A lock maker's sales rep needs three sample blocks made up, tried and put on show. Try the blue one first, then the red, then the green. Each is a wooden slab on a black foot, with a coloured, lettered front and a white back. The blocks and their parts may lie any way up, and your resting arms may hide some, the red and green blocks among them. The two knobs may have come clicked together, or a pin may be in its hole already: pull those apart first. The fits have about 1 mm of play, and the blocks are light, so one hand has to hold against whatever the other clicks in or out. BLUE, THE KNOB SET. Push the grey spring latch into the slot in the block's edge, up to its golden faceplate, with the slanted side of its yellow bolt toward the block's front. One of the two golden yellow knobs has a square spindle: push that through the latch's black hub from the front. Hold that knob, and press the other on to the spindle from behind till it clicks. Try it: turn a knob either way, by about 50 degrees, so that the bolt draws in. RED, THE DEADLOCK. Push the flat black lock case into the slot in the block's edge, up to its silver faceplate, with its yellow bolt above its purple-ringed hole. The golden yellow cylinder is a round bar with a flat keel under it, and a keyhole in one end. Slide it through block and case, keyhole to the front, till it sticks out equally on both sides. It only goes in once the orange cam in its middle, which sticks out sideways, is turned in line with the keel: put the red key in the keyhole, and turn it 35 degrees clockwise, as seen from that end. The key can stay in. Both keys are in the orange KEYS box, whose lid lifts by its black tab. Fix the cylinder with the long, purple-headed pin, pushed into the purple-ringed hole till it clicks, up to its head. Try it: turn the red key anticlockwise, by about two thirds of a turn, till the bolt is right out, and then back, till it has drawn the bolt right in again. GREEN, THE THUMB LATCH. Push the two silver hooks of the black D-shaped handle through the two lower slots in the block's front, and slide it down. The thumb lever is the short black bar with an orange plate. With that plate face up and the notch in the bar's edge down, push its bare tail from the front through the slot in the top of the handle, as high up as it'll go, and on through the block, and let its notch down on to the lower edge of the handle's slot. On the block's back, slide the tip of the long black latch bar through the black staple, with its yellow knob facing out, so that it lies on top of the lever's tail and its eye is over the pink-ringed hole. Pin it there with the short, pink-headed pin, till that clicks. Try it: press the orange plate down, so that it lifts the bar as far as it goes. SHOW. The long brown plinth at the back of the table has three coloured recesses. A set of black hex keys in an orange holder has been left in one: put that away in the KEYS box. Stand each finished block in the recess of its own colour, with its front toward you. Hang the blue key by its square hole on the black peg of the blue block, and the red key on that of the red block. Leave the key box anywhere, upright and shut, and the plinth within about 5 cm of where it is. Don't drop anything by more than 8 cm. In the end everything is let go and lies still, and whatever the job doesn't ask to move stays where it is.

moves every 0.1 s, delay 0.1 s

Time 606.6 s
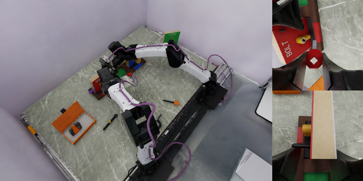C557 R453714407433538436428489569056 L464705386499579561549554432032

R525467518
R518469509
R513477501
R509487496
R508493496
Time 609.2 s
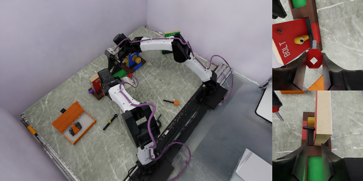C557 R461706412434538435428492569030 L465705384500578563549555432032

R511443505492506505500 L520454495527508499490
R512434506492506507500 L524454495529510499490
R514433505491506507500 L526457494529511499490
R516437503490505506500 L527461493527512499490
R519442501489505504500 L528462493526512500490
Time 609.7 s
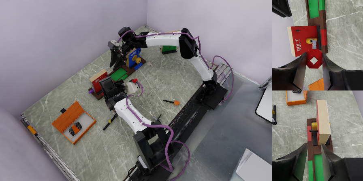C557 R466692413429531437433496574030 L472693379506558582545571446032

R516454501491504503500 L523468496521510500490
R518454500491504503500 L523472494519510500490
R520453500491504503500 L522475492518510501490
R523453499490504503500 L523479488517510501490
R525448499490504504500 L525479486518511502490
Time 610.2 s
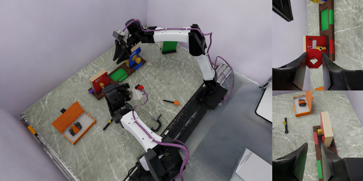C557 R472678413425523437436504577030 L480683375514538591539583460032

R527446498490504505500 L526477486518511502490
R527448498490504504500 L526479486517511502490
R529451496490503504500 L526482485516511503490
R530453496490503504500 L526484485515511503490
R531457495490503503500 L525488484514511503490
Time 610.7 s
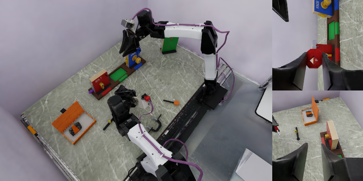C557 R482661411422514438439511579030 L489677368523521595532591472032

R533458494489503503500 L521490488511510502490
R534459493489503503500 L516492491509508502490
R534461493489502503500 L513494493507506501490
R535463492490502503500 L509498495504504500490
R535464492490502503500 L506499497502503499490
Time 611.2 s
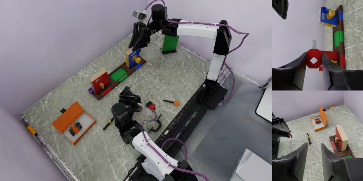C557 R495648408421504439441519578030 L495674364530511595526595481032

R536468491490502502500 L503500499
R535471488489500502500 L502502499
R534475484489499502500 L501502499
R517493477491494501500 L501502499
R499507473493490500500 L501503499
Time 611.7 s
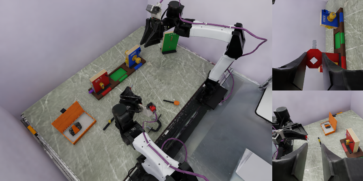C557 R510637403422495438439526575030 L496673364532509594525595482032

R490512480495492500500 L501503500
R481523479496491498500 L500503500
R477531480497492498500
R473534478498491498500
R474538475498490498500
